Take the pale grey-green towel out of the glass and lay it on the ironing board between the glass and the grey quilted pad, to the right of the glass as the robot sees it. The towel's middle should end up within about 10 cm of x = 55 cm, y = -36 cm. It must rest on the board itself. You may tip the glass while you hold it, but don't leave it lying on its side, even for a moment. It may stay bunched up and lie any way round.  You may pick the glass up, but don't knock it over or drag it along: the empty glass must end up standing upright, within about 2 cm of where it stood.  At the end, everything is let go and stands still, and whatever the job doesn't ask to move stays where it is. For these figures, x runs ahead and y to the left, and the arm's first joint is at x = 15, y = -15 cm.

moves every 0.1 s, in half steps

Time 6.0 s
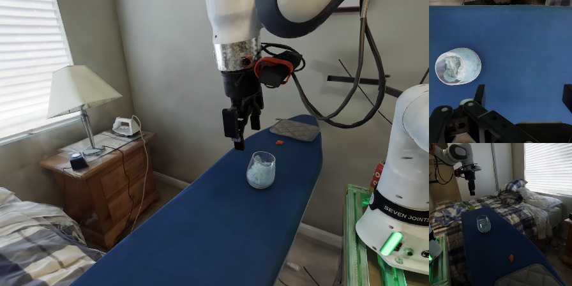C526 R519559369516598509449516416087e622460346

R511506522498502503460
R523512543498504506460
R534520563496506509460
R541522575496506512460
R543524579497506515460
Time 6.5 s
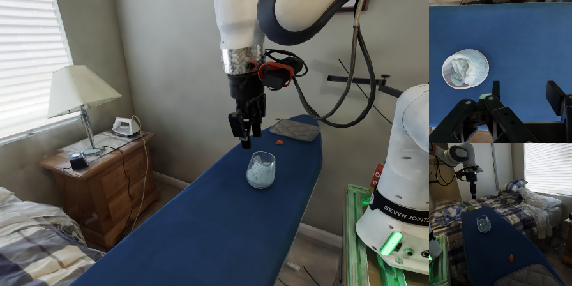C526 R522563377514599505445512417051e624461346

R544524577497506515466
R543528574497506515475
R543532571497506515485
R542536569497506515494
R539540566497506515500
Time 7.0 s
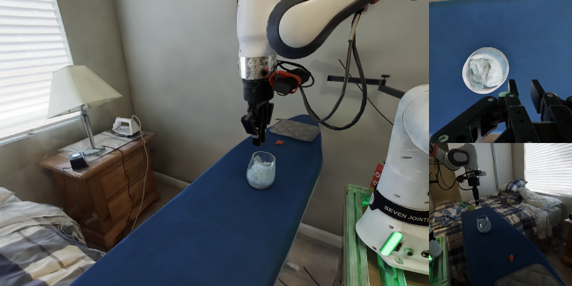C526 R529570390507600501440506420021e628461346

R528528547499504512500
R526528540499502512500
R521528537499502512500
R521528537499502512500
R517520529500502510500
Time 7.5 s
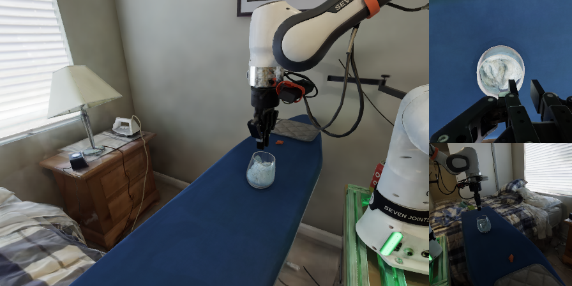C526 R534576397502600500437501422021e628461346

R513518524501500506500
R509516519
R507516517
R508518520
R507520522
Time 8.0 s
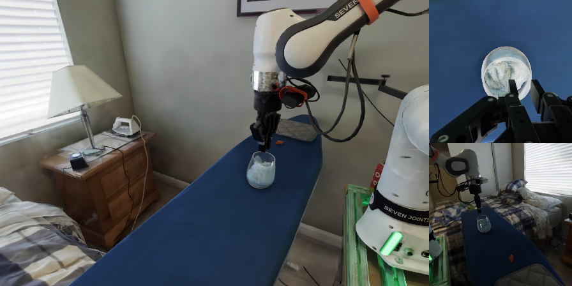C526 R535579399501600500436500423021e628461347

R507520522
R506520523
R505518521
R503512519
R503508517
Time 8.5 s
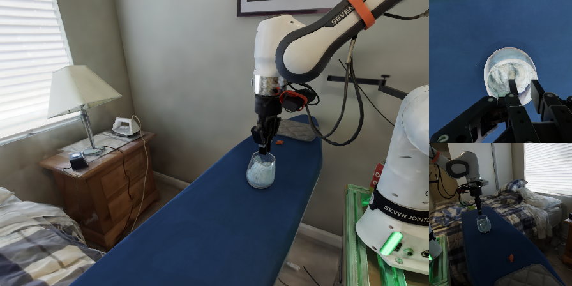C526 R536582400501600499436500423021e627461347

R501504516
R501502516
R501502516
R501502516
R502504514
R501504508
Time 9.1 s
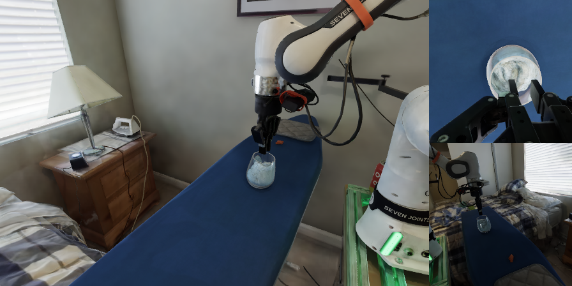C526 R536582401500600500437500422021e626461347

R501502506
hold
hold
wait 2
R497514500
R496528502
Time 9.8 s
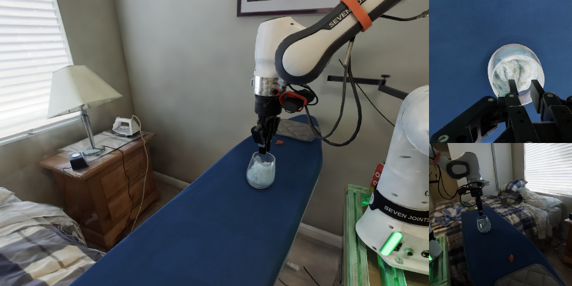C526 R536583402500600500437500422021e625461348

R497542500
R500552500
R500552500
R500548500
R500540500
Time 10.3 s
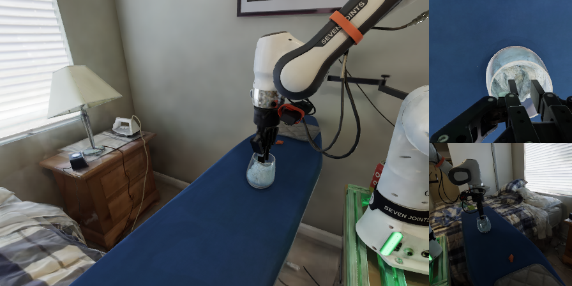C526 R536591402500600500437500422021e620459352

R500534500
R500526500
R500522500
R500516500
R500512500
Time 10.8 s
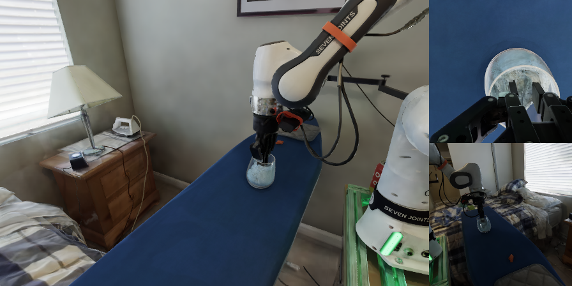C526 R536596402500600500438500422021e616459354

R501506498500502500478
R501504498500502500478
R501502498500502500480
R501500498500502500490
hold
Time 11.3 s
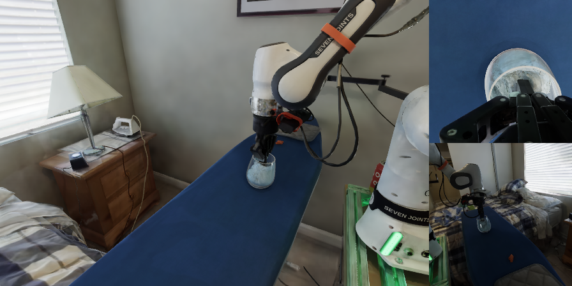C526 R536596402500600500437500422001e615459355

hold
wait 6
R503490492
R509480487
R513460482
R516442477
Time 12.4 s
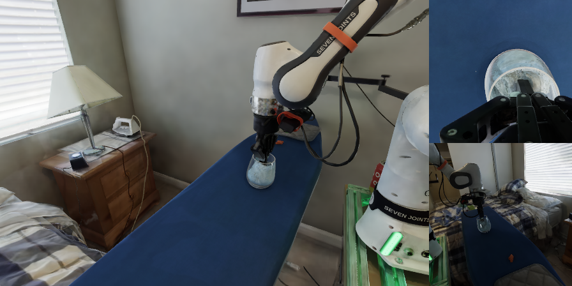C526 R536595402500600500437500422001e617459353

R515420479
R511408481
R507396483
R503390485
R501390484
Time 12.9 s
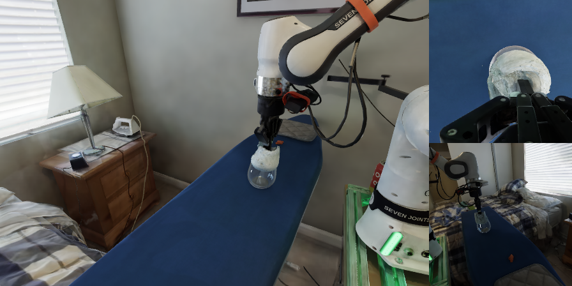C526 R538581402500600501437501423001e629462346

R500394483
R500410483
R500424483
R500448483
R498466482
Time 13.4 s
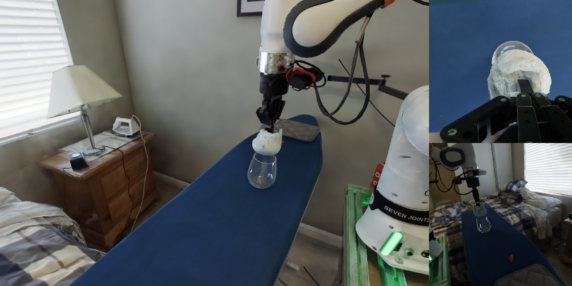C526 R538568402500600502436502423000e635464341

R497480483
R497484483494498498499
R497486483494498498499
R497486483494498498499
R496486485
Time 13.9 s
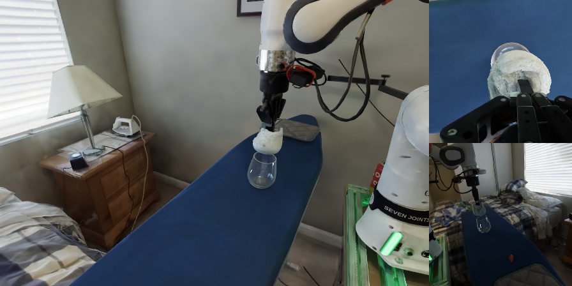C526 R538567400500600501437501423000e636464341

R497490490
R499494494
hold
hold
hold
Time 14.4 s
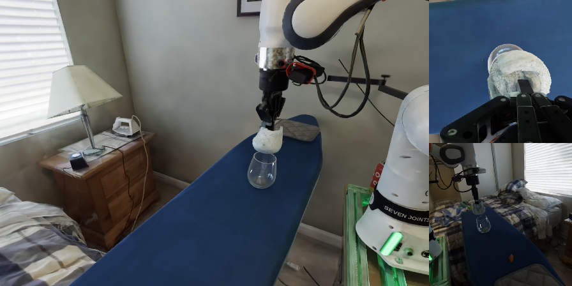C526 R538566399501600500437500423000e636464341

hold
hold
R509502529
R514502556
R520506583
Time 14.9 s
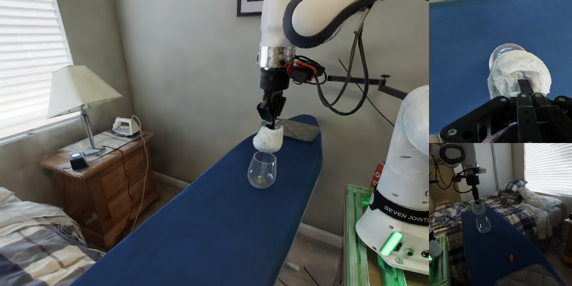C526 R539565402499600498436498423000e636464342

R524508602
R523516611
R517522615504498498499
R515530615505498496499
R515534615505496496499
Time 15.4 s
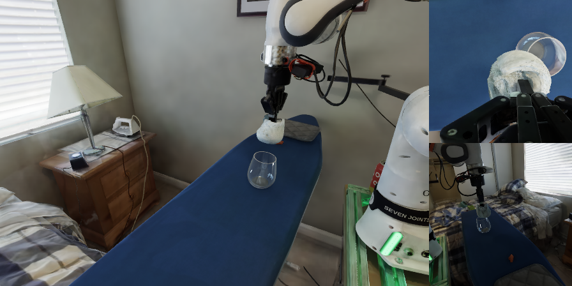C526 R544566418498600497436497423000e632462346

R515540615505496496499
R515544615505496496499
R516550614505496496499
R515556611506496495499
R514564605506496495499
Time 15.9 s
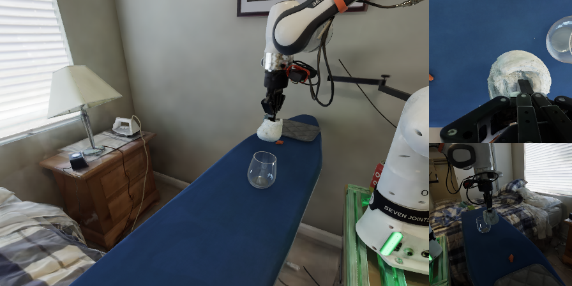C526 R548573434498600497436497423000e623460354

R515570601506496495499
R512578594505496496499
R514584588505496496499
R511592578505496496499
R508598569505498496499
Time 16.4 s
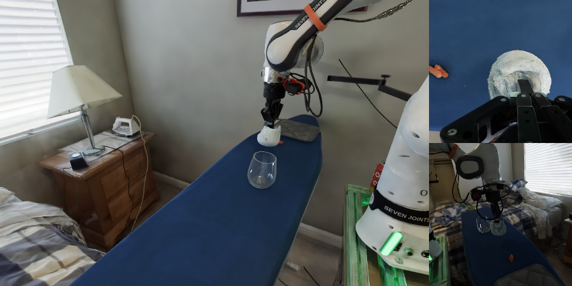C526 R551585446499600498436498423000e612459365

R504592554
R499584543
R498566535
R497550529
R497536525
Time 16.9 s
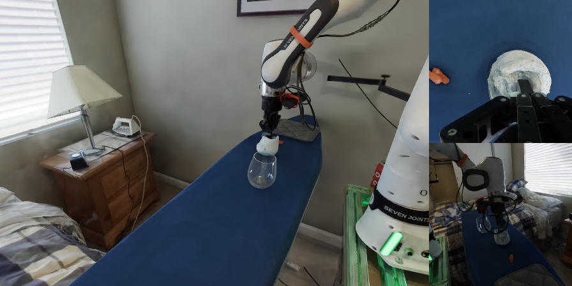C526 R551597451501600499436499423000e604460373

R498526520
R499518519503496502519
R497516518503496502519
R499516516503498502517
R499516516504498501508
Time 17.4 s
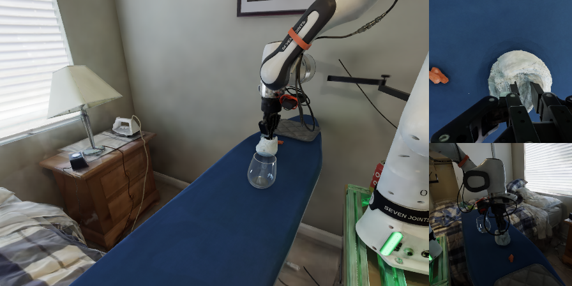C526 R551597451500600499436499423020e603461374

R500516517
R501514513
R500510507
R498504503
hold
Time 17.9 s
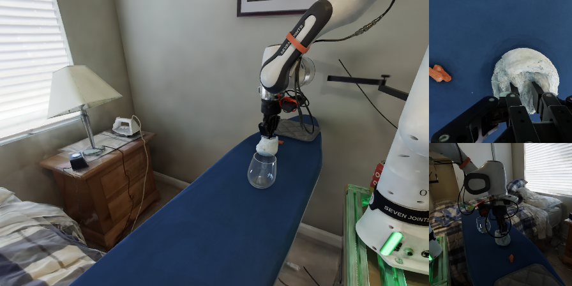C526 R551600453500600500437500422020e601461375

hold
hold
R500484500
R500470500
R501442498
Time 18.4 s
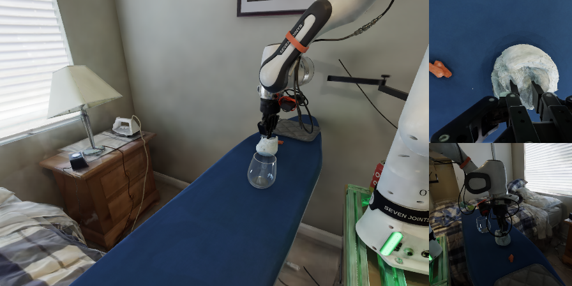C526 R550598454500600501437500422020e602461375

R505418493
R510396490497500498540
R512386486498500499540
R513386485498502499540
R515394481500502497540
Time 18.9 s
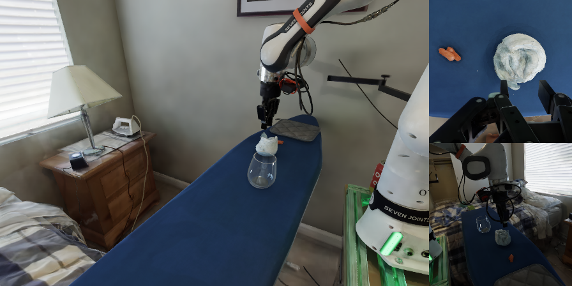C526 R549583455498600501438499422044e608460369

R517426483498502496540
R517454483498502496538
R516478484499504494529
R515490486499504494520
R515492486499504494511
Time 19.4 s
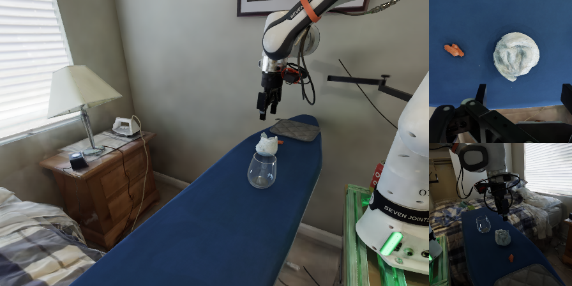C526 R549576455498600501438499421086e612459365

R515492486499504494500
R512492486
R507492490
R503494492
R502498494
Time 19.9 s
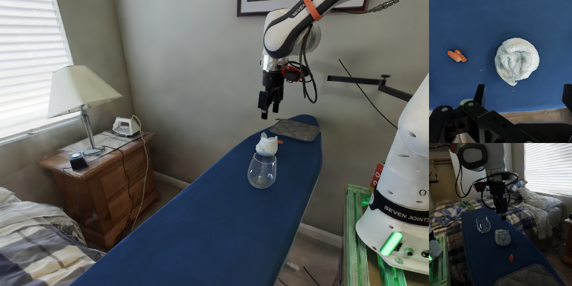C526 R551575454500600500437500423087e613459364

R501502496
R501504496
R500504497
hold
hold
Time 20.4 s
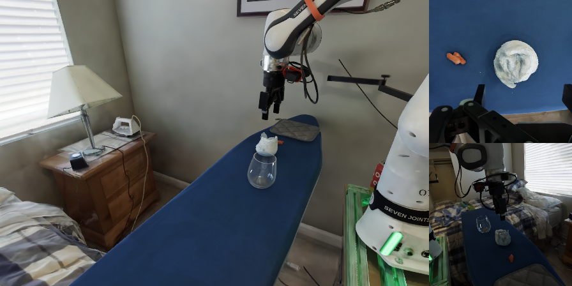C526 R551575453500600500437500423087e613459364

hold
hold
hold
hold
hold
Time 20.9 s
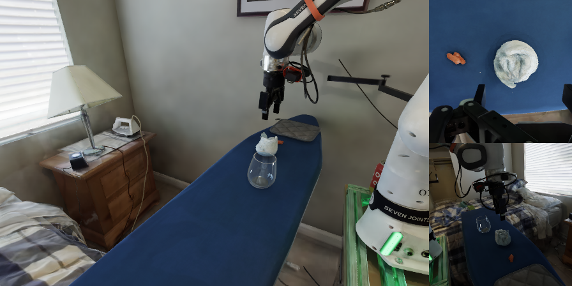C526 R551575453500600500437500423087e613459364

hold
hold
hold
hold
hold
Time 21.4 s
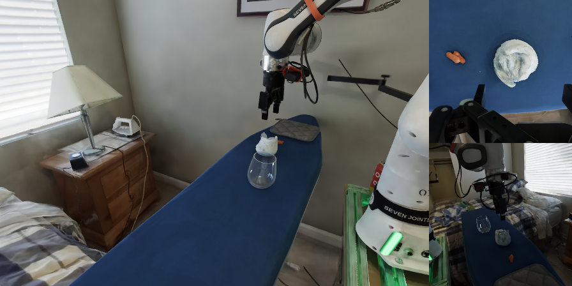C526 R551575453500600500437500422087e613459364

done
